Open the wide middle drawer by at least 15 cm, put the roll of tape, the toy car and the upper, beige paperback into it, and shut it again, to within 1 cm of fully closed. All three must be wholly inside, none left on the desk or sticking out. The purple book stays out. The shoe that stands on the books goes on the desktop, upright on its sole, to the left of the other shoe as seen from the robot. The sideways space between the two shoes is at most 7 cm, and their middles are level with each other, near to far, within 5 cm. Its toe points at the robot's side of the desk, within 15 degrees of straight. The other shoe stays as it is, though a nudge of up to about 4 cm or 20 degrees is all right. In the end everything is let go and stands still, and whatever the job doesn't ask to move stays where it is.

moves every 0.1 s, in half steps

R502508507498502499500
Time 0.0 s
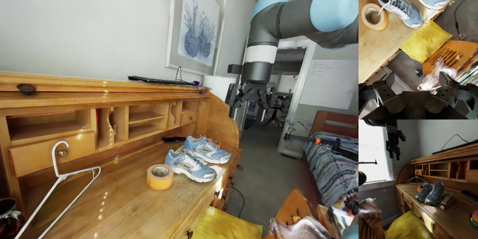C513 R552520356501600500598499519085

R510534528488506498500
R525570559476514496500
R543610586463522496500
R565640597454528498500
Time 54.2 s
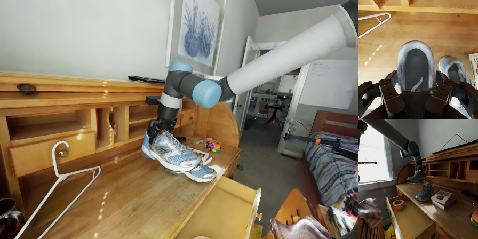C513 R483557387479597515557500582072

R498508493
R503506499
R503506499
R503506499
R503506499
R502504501
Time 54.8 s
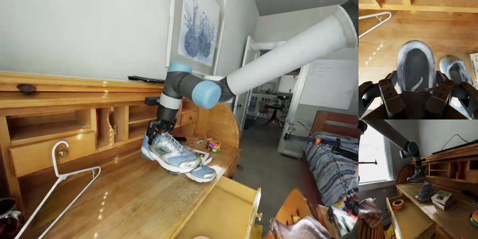C513 R483557387479597515557500582072

hold
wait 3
R500512500
R500524500
R500534500
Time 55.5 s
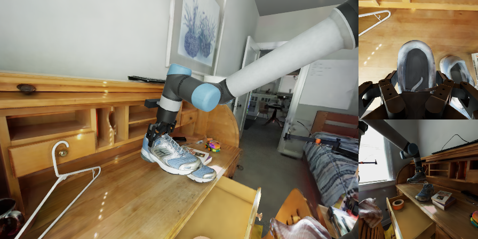C513 R483560387479597515557500582072

R500534500
R500534500
R500532500
R500532500
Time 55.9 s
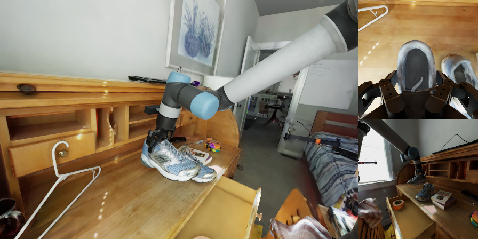C513 R483566387479597515557500582072

R500528500
R500528500
R500530500
R500532500
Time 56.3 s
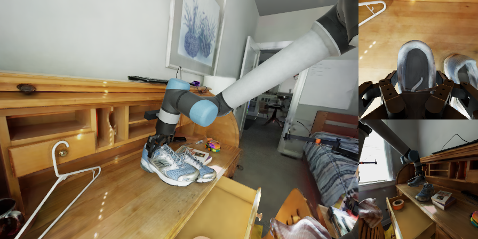C513 R483571387479597515557500582072

R500534500
R500532500
R500534500
R500532500
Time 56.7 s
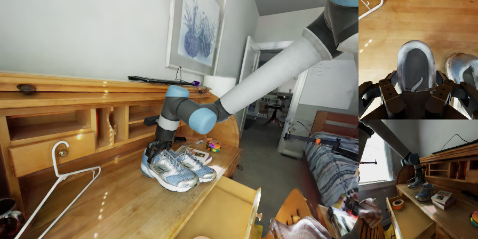C513 R483577387479597515557500582072

R500528500
R500528500
R500530500
R500534500
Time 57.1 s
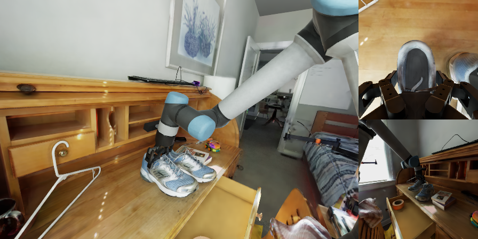C513 R483583387479597515557500582072

R500530500
R500522500
R500514500
R500510500
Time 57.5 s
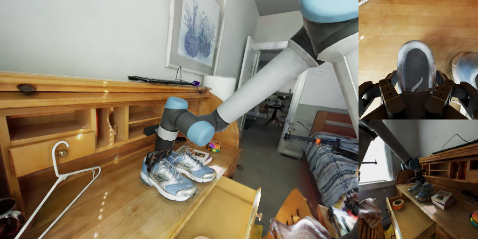C513 R483587387479597515557500582072

R500508500
R500504500500500500514
R500502500500500500513
R500500500500500500513
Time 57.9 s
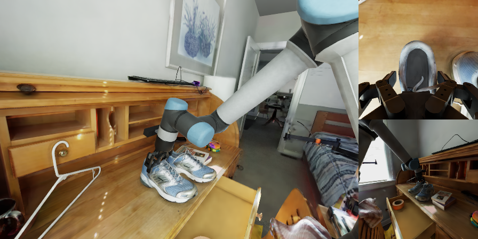C513 R483587387479597515557500582078

R500500500500500500507
hold
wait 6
R503488499
R506478496
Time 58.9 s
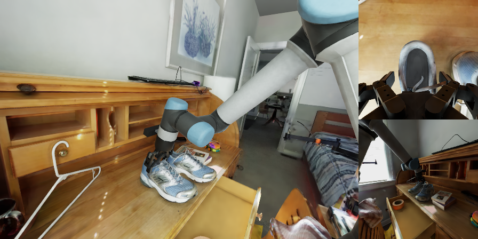C513 R484587386479597515557500582085

R508468496
R508466496
R506464496
R506464496
